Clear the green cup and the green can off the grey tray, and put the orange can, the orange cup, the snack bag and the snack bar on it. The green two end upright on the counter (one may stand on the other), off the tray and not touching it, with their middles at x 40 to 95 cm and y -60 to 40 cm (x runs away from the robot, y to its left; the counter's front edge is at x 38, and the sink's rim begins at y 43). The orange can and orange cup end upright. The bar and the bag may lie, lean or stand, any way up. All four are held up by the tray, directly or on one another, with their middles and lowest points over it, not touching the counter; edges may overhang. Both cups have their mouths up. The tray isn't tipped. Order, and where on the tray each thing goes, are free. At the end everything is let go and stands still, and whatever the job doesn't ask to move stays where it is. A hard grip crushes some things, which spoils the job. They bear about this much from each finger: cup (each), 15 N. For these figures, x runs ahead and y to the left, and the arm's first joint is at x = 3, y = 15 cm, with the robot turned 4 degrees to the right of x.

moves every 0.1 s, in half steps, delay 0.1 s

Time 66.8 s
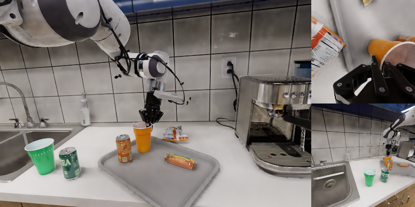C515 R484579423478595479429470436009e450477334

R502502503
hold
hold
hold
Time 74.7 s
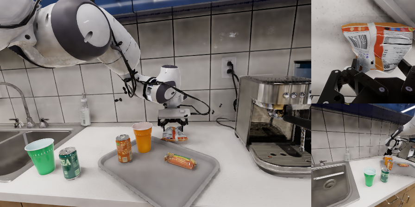C515 R514594446502597526400501506087e453488336

R506508515
R504504511
R504498507
R504494502
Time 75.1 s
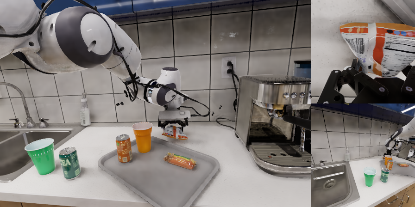C515 R514596448502596527400500506087e454490336

R503492501
R502492499
R499494498
R499494498
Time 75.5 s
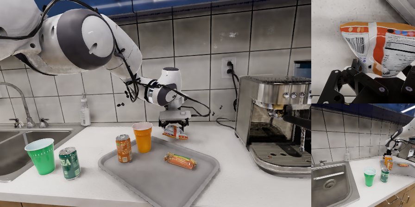C515 R515596448502596528400500506087e454491336

R496496498
R496496498
R498496497
R498496497
R498496497
R498496497
R498496497
R498496497
R498498497
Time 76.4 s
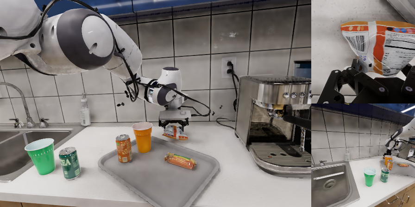C515 R515595448502596528400500506087e454491336

R497500495
R497500495
R497502495
R497502495
